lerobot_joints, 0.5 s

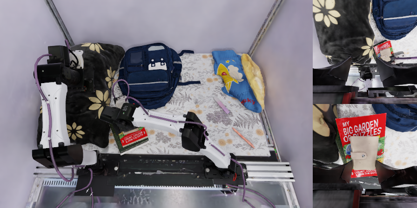R joints 74 133 127 -67 26 51, 184 159 102, 48 13 -87, 33 -94 4, 73. L joints 8 78 99 -78 6 7, 272 335 297, 56 0 -83, 0 -100 -1, 83. Camera -186 4 946, 51 2 -86, 2 -100 -2
{"right_j1.pos": 73.9, "right_j2.pos": 133.3, "right_j3.pos": 126.6, "right_j4.pos": -67.3, "right_j5.pos": 25.6, "right_j6.pos": 50.5, "right_grip.pos": 85, "left_j1.pos": 8.3, "left_j2.pos": 78.0, "left_j3.pos": 99.1, "left_j4.pos": -78.3, "left_j5.pos": 5.9, "left_j6.pos": 6.8, "left_grip.pos": 96}

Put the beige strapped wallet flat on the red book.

{"right_j1.pos": 73.9, "right_j2.pos": 132.9, "right_j3.pos": 125.2, "right_j4.pos": -65.3, "right_j5.pos": 24.1, "right_j6.pos": 49.8, "right_grip.pos": 100, "left_j1.pos": 8.3, "left_j2.pos": 78.0, "left_j3.pos": 99.1, "left_j4.pos": -78.3, "left_j5.pos": 5.9, "left_j6.pos": 6.8, "left_grip.pos": 96}
